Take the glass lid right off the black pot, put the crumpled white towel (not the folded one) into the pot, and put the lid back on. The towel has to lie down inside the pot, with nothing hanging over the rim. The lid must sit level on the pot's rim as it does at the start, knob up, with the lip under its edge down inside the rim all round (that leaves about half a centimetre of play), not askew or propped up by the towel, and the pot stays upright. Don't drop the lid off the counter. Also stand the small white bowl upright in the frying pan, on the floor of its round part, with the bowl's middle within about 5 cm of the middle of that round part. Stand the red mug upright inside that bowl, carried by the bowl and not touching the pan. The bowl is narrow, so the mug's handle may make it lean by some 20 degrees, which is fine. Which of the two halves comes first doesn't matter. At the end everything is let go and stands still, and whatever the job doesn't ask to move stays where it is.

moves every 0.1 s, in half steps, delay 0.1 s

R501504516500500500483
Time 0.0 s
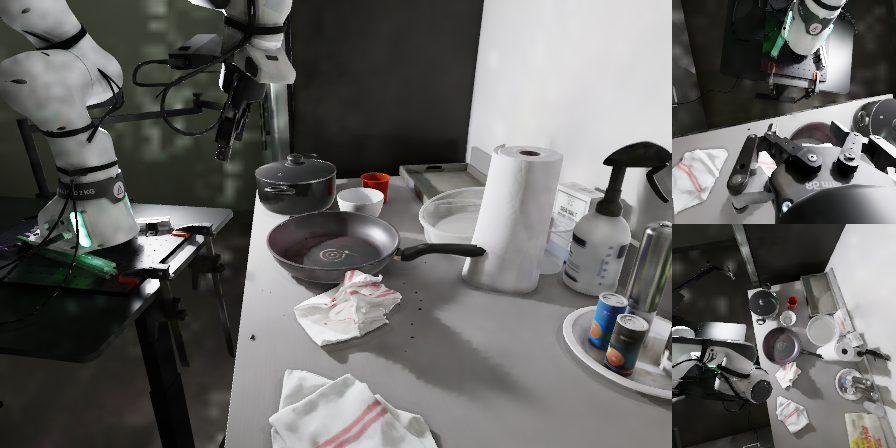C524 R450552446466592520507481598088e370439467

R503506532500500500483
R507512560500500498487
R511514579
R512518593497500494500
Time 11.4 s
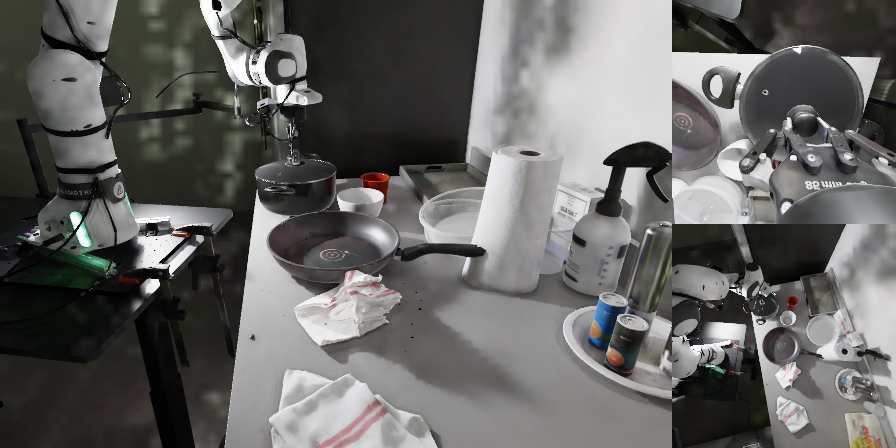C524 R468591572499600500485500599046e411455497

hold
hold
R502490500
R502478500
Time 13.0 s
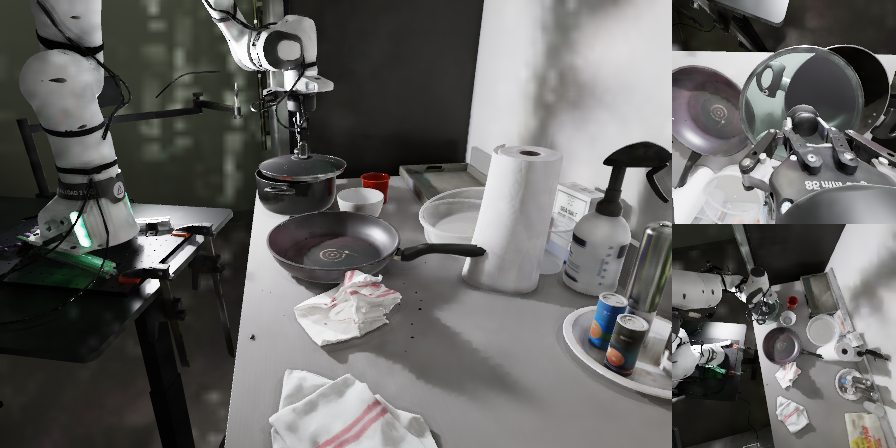C524 R476581548498600497485503599046e403447487

R534482405506500495490
R534484407508498495490
R536488409507498493490
R536492411507500493490
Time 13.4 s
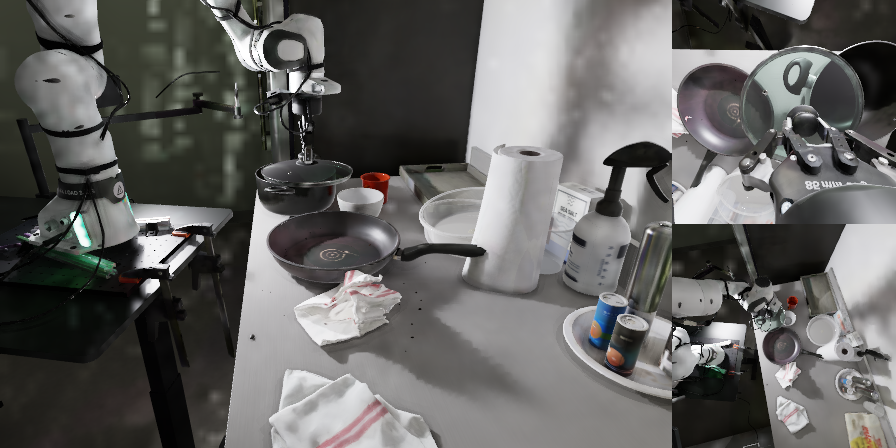C524 R480581534496600496485503599046e402446483

R538494410509500491490
R539494412509500491490
R538496410509500491490
R540496410507500491490
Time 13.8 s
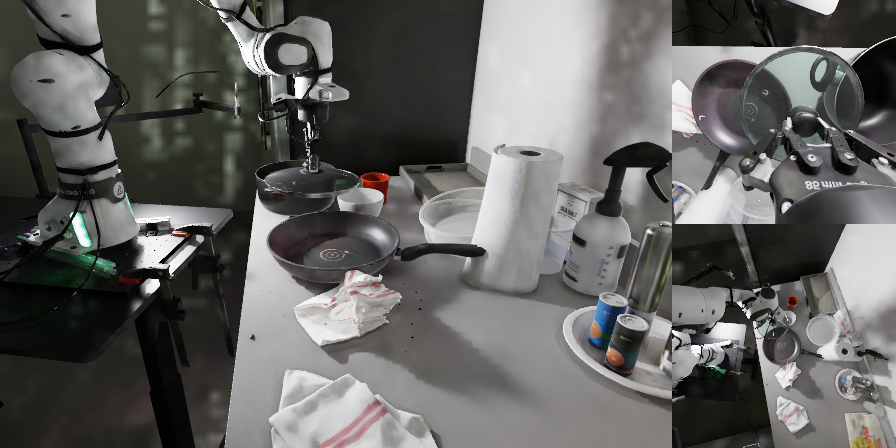C524 R485583520496600496485503599046e403446480

R539500412507498489490
R541504412507498489490
R539514414507498489490
R539522416507500491490
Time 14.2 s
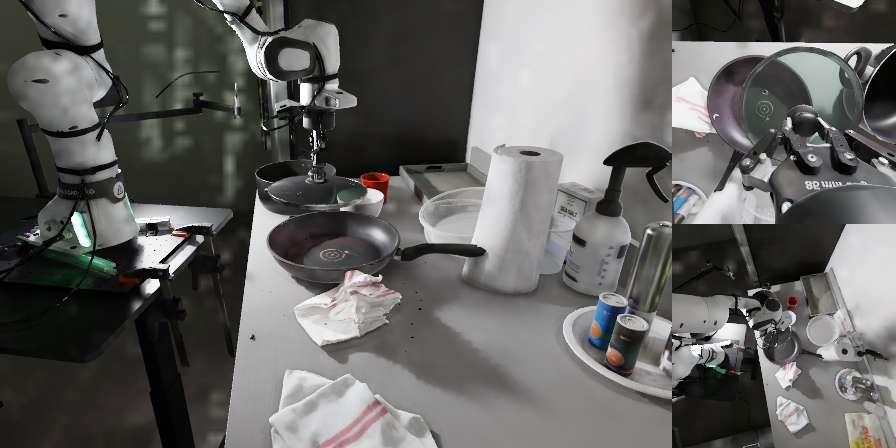C524 R488585508496600497485503599046e404446477

R541534420507500491490
R542544424507498491490
R542556428507498491490
R542564432505498492490
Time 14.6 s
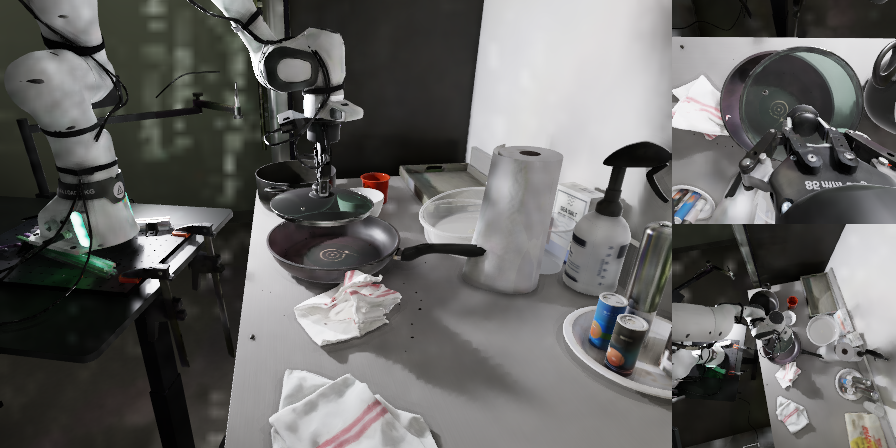C524 R491591494496600498486502599046e408448474

R541568440505498490490
R542568448505498490490
R539548464503498490490
R538544473501498490490
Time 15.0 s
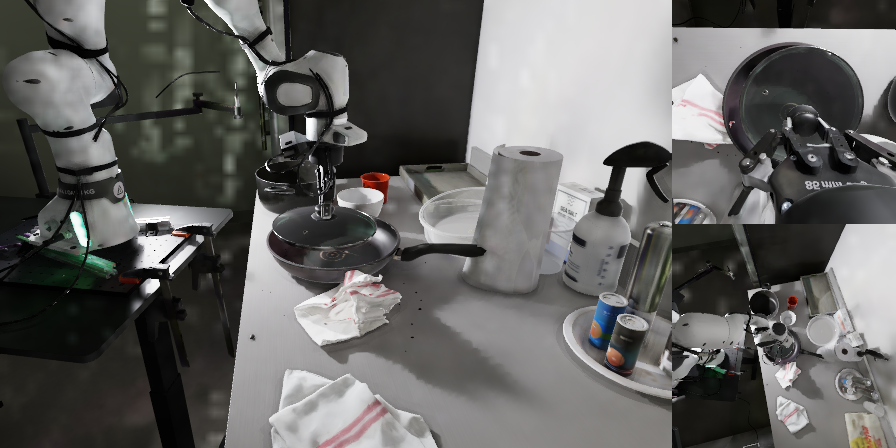C524 R492600487495600499486500599046e414452472

R538538479501496490490
R537528483501496490490
R533528485501496490490
R531526485501498490490
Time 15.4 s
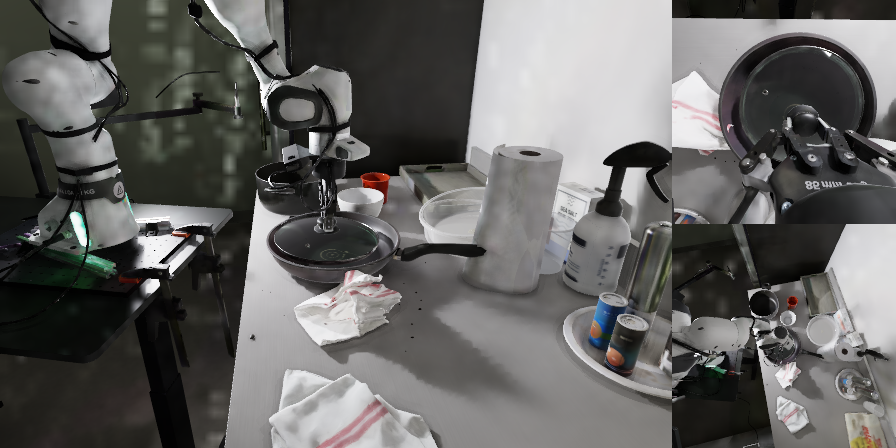C524 R494607484495600499486500599046e420455472

R529520487501498490490
R529518489501498490490
R529516489501498488490
R527516492501498488490
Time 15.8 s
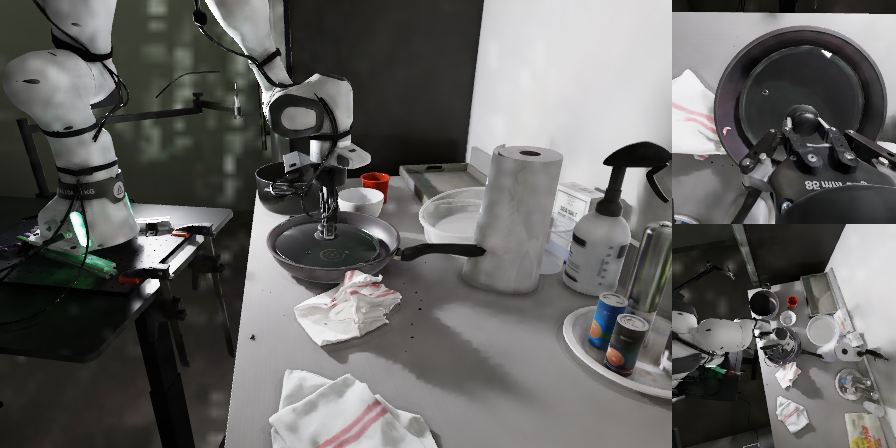C524 R494610484495600499486500599046e422458471

R527516492501498488490
R525516492501498490490
R523516492501498490490
R522512494501498490490
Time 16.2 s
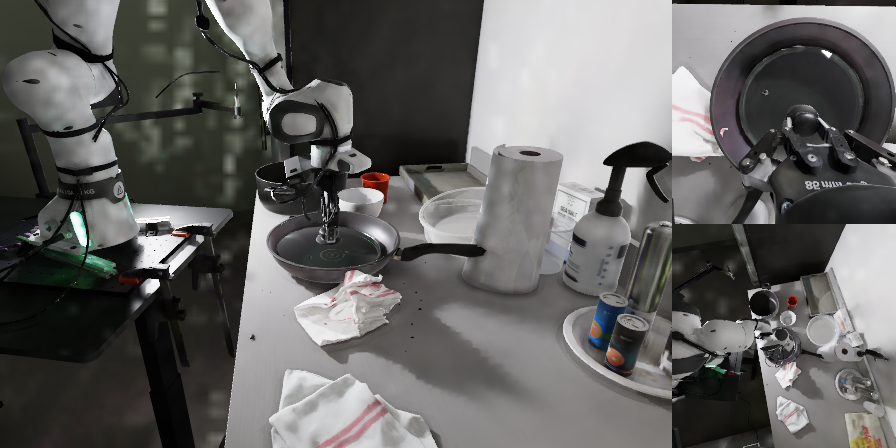C524 R495613484496600499486500599046e424459471

R520510494501498490490
R518506494501498492490
R518506494501498492490
R518506494501498492490
R518506494501498492490
R518506494501498492490
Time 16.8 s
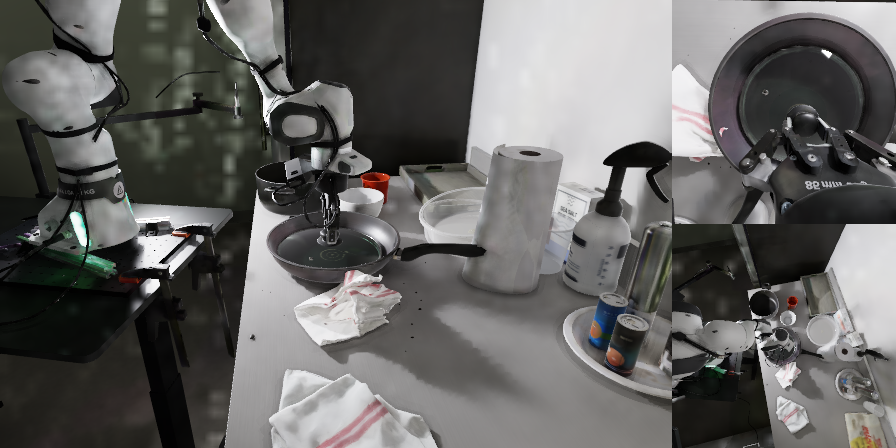C524 R496613483497600500486500599046e424460471

R514504495501498494490
R508502497
R504502498
R502502498
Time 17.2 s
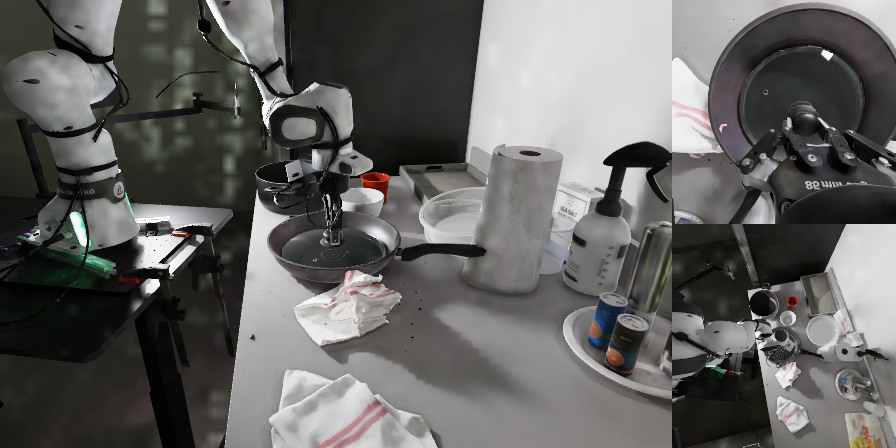C524 R497614483500600500485500599046e425460471

hold
hold
R500502498500500500540
R500502498500500500540
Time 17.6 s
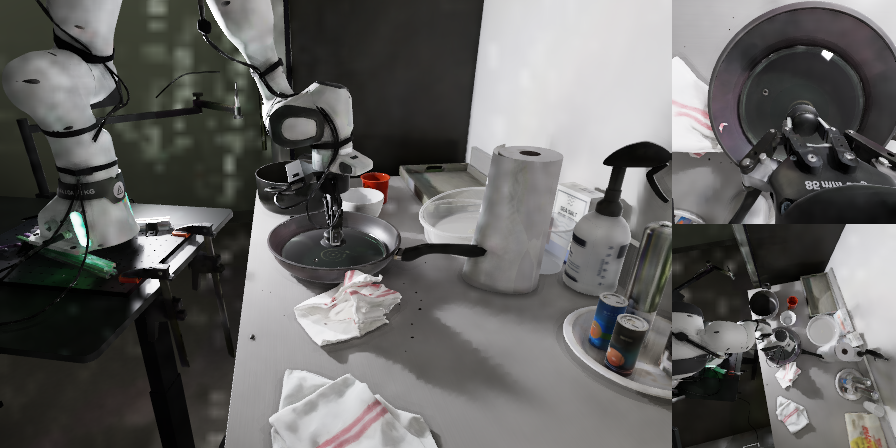C524 R497614483500600500485500599046e425460471

R500502498500500500540
R496502498500500502535
R494502501500500502526
R494500503500500502517
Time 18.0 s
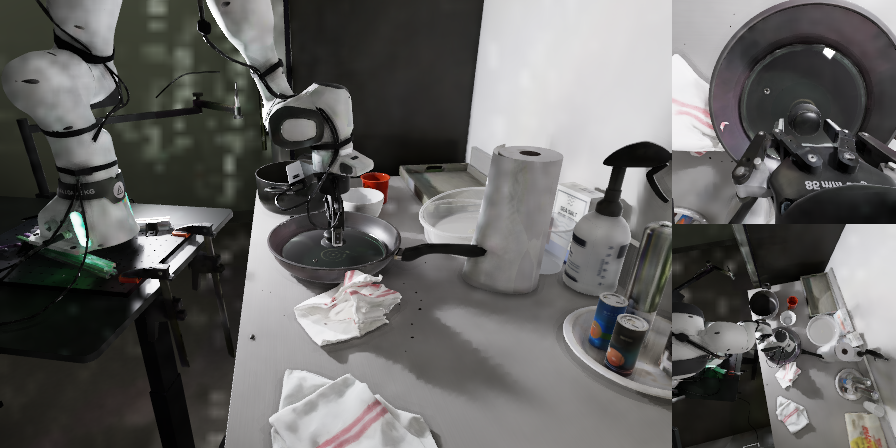C524 R498614482501600500485500599080e425460471

R494500503500500502509
R494500503
R494500503
R494500503
R496498502
R496498502
R496498502
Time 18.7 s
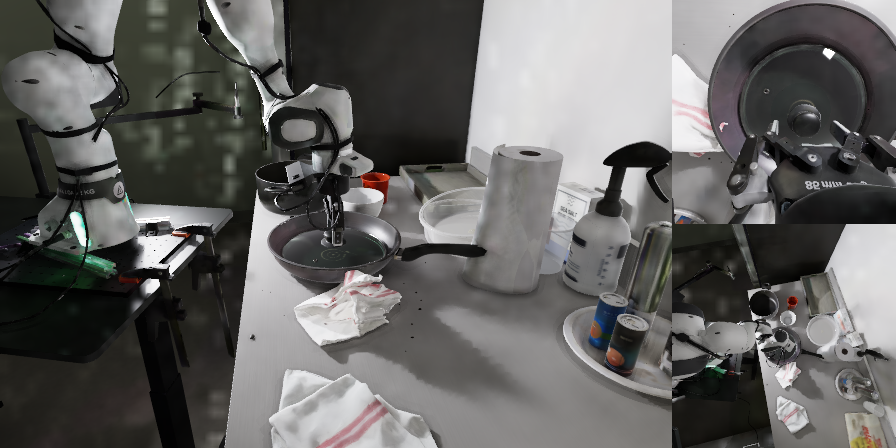C524 R498614483501600500485500599088e425460471

R496498500
R496498500
hold
R499482494
R501468490
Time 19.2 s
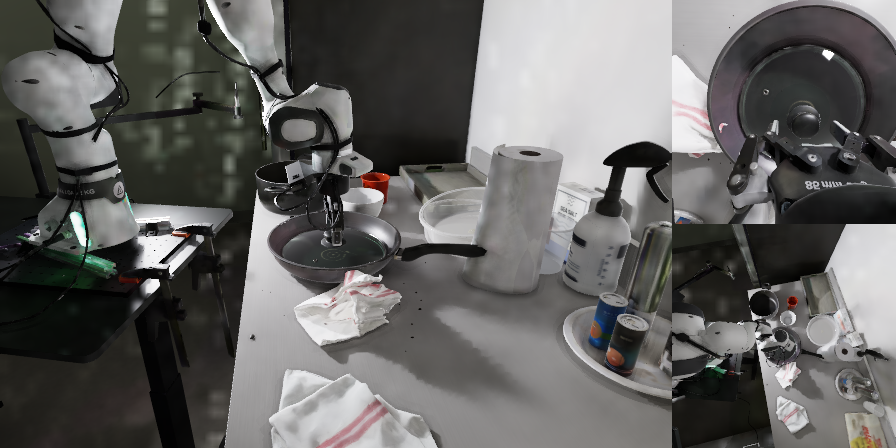C524 R497614483500600500485500599088e425460470

R506448473500498500500
R508432457500494500500
R511428439500486500500
R512432427500476500500
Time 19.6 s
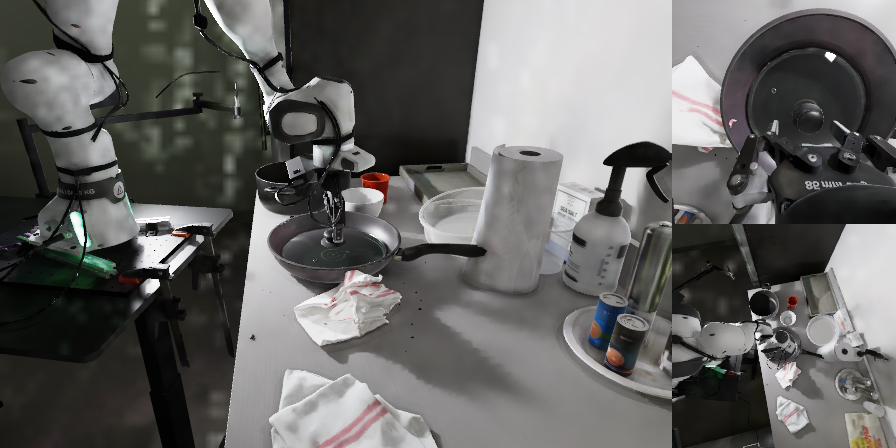C524 R498609479499600500482500598088e423458469

R513444421502470500500
R515456420502468500500
R517468420502466500500
R519476422502466500500
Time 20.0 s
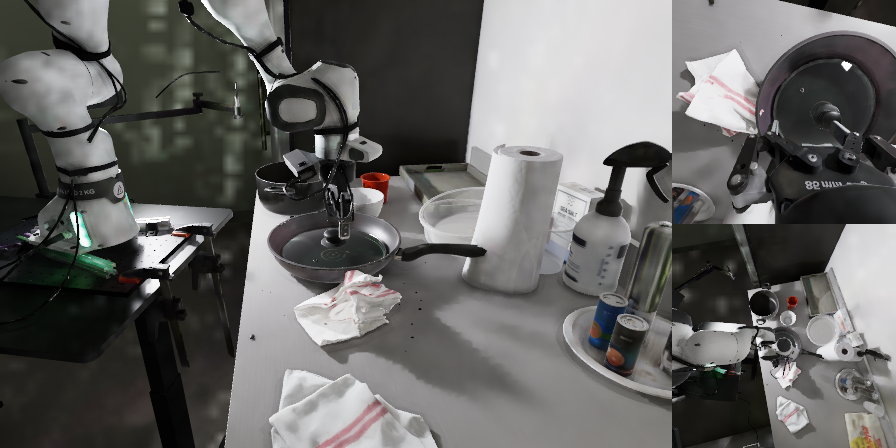C524 R500602466499600499468501595088e418455464

R521480422502466500500
R523484422502464500500
R525488420502464500500
R527492419502464500500
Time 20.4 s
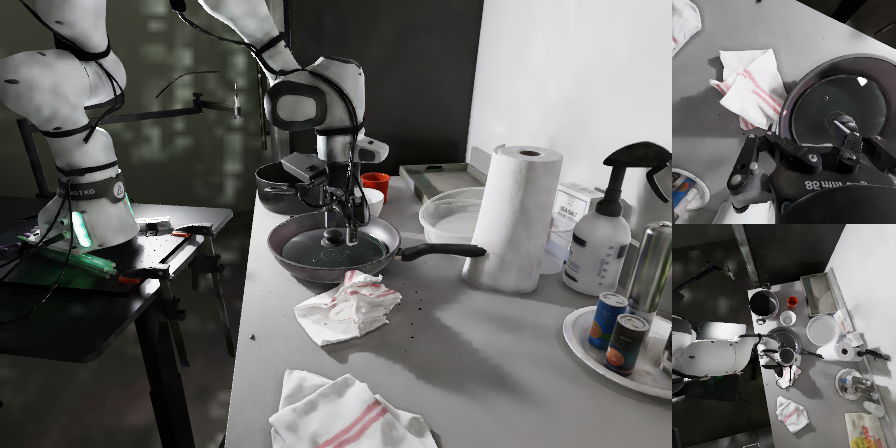C524 R502599451499600499449501586088e417455458

R529498419502464500500
R531504417502464500500
R531508423502468500500
R530510431502474498500
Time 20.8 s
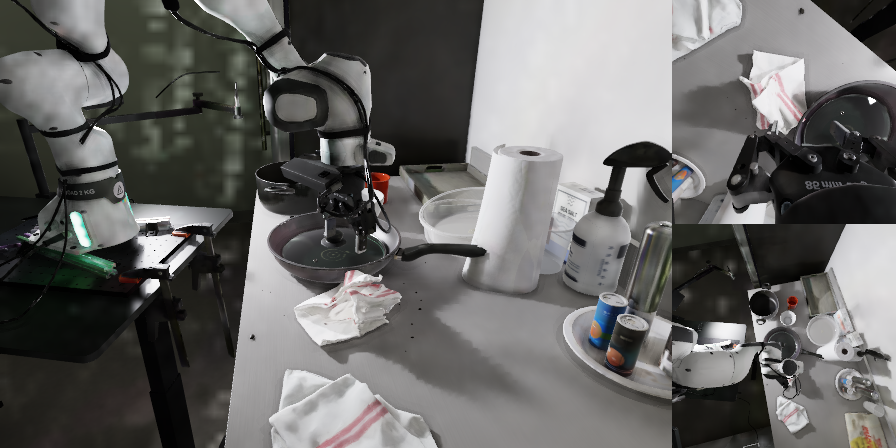C524 R504598438499600499435500576088e417456454

R529510443502478498500
R523508464502486500500
R522506472502492500500
R522506476
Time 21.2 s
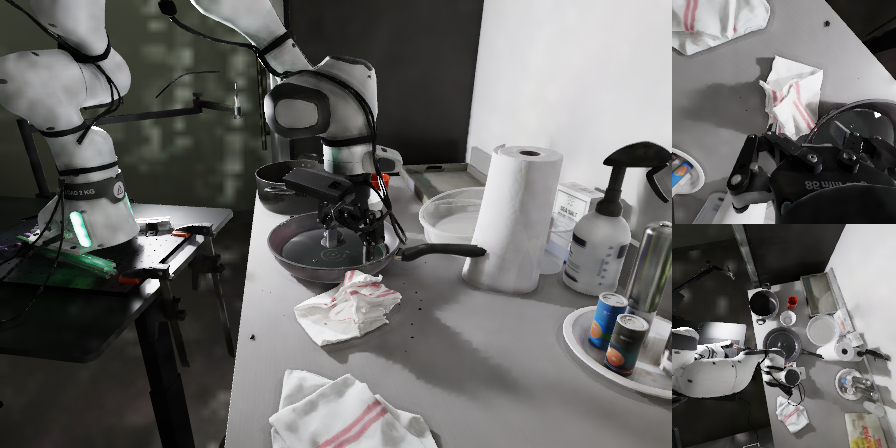C524 R506599430500600500429500571088e418458450

R522506476
R520506476
R518506478
R518506478
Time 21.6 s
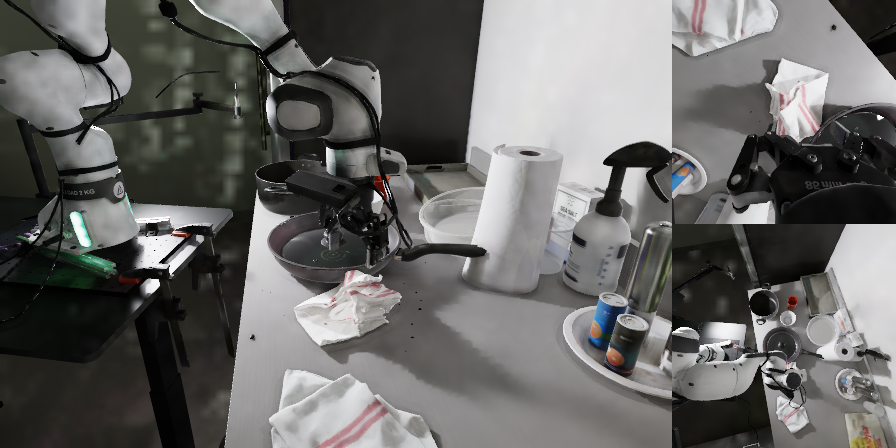C524 R507599427500600500429500570088e419459449

R516506479
R516506481
R515506487
R515506491
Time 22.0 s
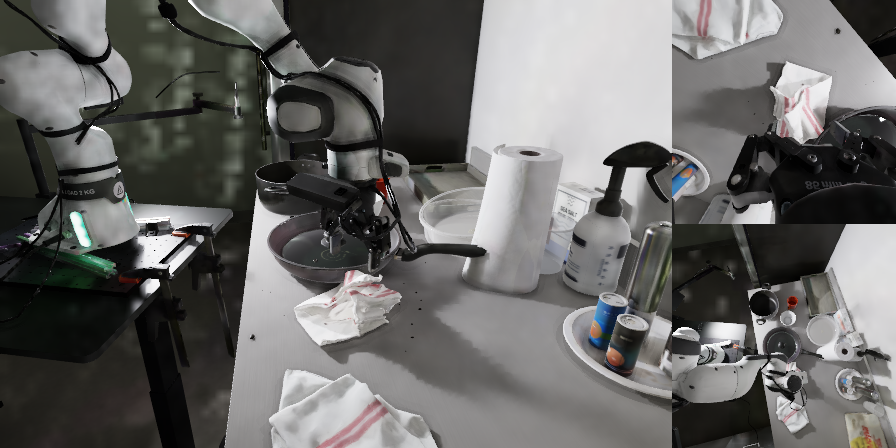C524 R507599425500600500429500570088e419460448

R514504495
R514504497
R512504497
R512504497
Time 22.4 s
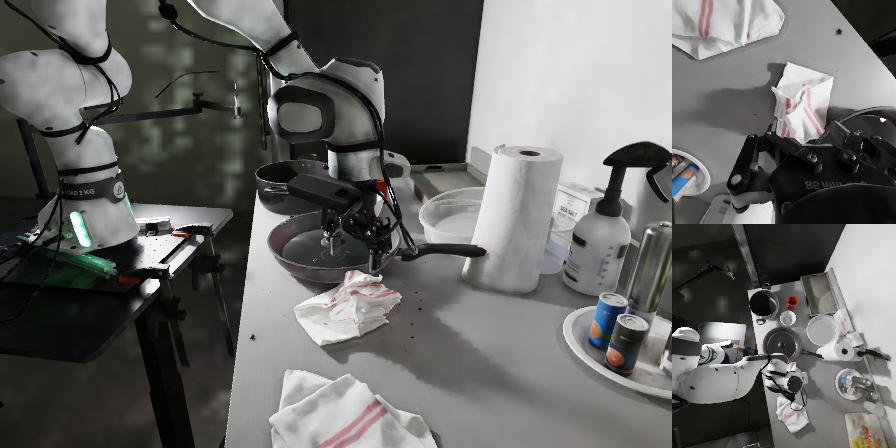C524 R508599424500600500428500570088e419460447

R510504497
R508504499
R504502500
hold
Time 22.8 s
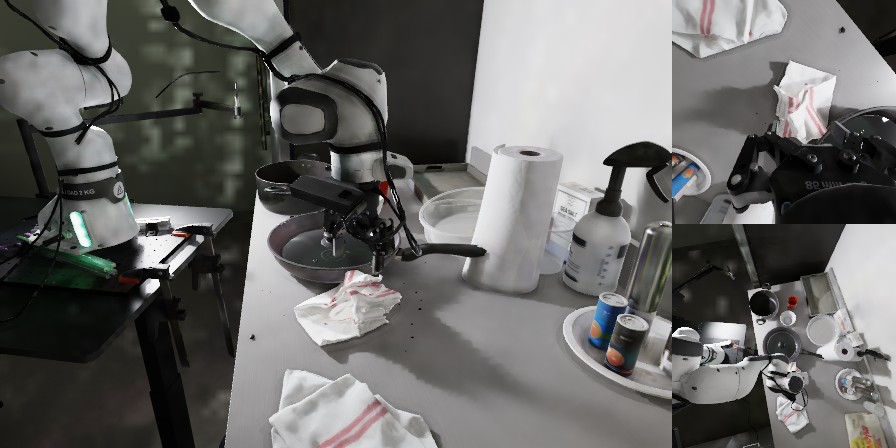C524 R509600424500600500428500570088e420461447

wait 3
R500512500
R500524500
R500546498
R503562494
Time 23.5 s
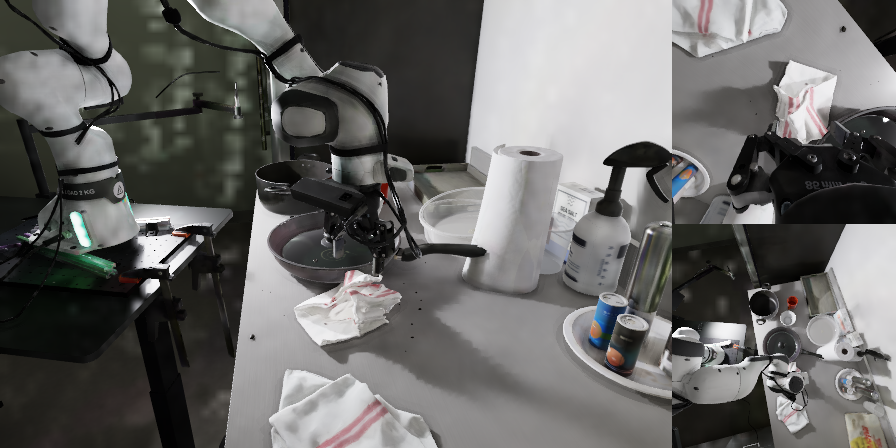C524 R508602424499600501428499570088e421462446

R507572491
R511570489
R511556489495500494500
R513546489495498494500
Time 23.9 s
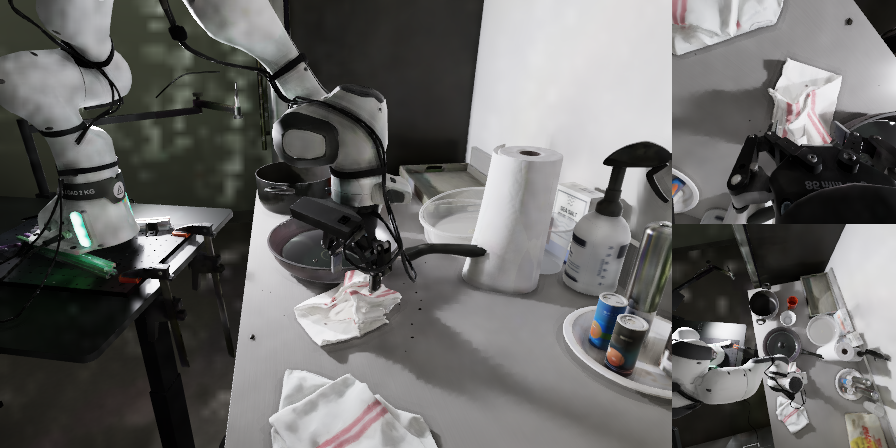C524 R507611424498600502429497570088e425467444

R513536491494498495500
R513530491494498497500
R511524491494498497500
R511522491494498495500
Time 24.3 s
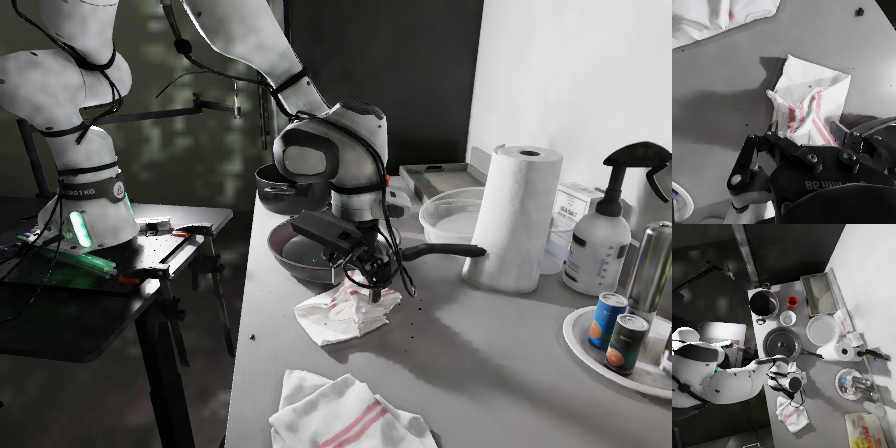C524 R508616424498600503429496570088e427470443

R511522491494498495500
R509524491494498495500
R509524491494498497500
R509520491494498497500
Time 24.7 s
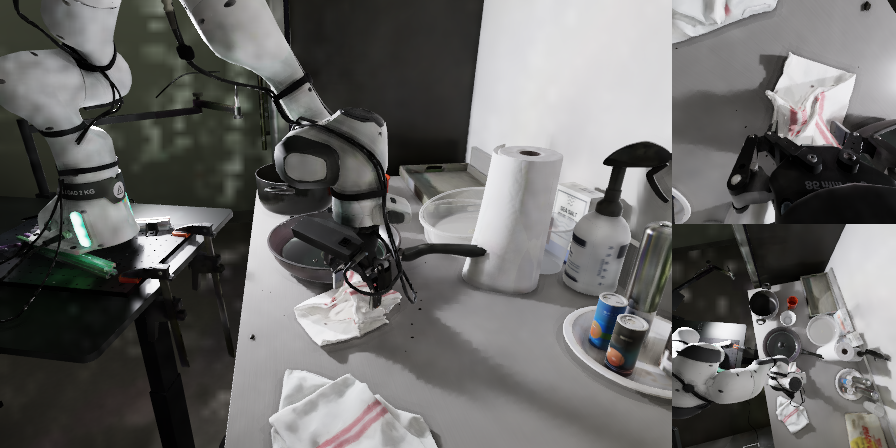C524 R508618424498600503429496571088e428471442

R509514491492498495500
R509510491492498495500
R507506491492498495500
R507504491494498497500
